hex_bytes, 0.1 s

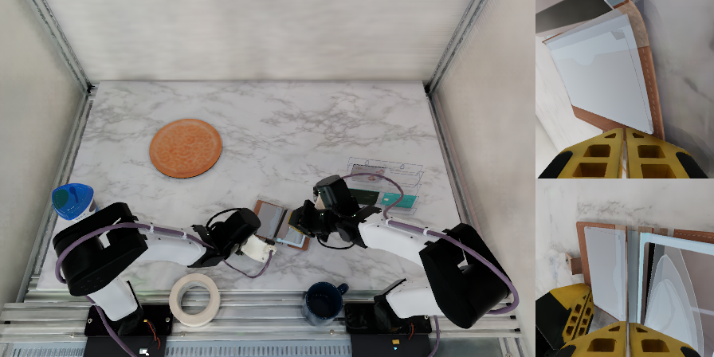R 74 898 394, -63 73 26, 69 68 -23, 1. L -35 932 403, 32 73 61, -45 68 -57, 0. Camera 944, 1 86 51, 100 -1 0

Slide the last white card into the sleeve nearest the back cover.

7FD7F4805800800800FFF800800800800800800FFF
